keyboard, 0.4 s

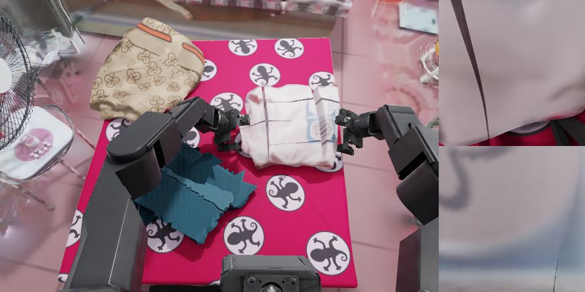R 363 829 466, -62 75 21, 13 -16 98, 94. L 64 831 463, 68 73 1, -9 10 -99, 87. Camera 849, -1 89 46, 100 1 0

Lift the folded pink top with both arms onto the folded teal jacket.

R> a2 j1 L> d1 s1
